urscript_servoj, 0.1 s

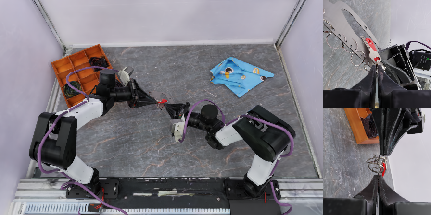R joints 39 102 27 73 -30 -60, 294 18 138, 34 94 -2, 49 -16 85, 2. L joints -13 91 48 8 52 -52, 316 75 154, 30 -89 -35, -4 -38 92, 1. Camera -164 2 955, 49 4 -87, 1 -100 -4
servoj([0.6866, 1.7760, 0.4774, 1.2692, -0.5279, -1.0433]) # right
rq_move(250) # right
servoj([-0.2355, 1.5876, 0.8384, 0.1380, 0.9106, -0.8990]) # left
rq_move(251) # left

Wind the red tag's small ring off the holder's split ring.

servoj([0.6921, 1.7670, 0.4737, 1.2678, -0.5167, -1.0420]) # right
rq_move(255) # right
servoj([-0.2675, 1.5017, 0.7831, 0.2037, 0.7992, -0.7430]) # left
rq_move(255) # left
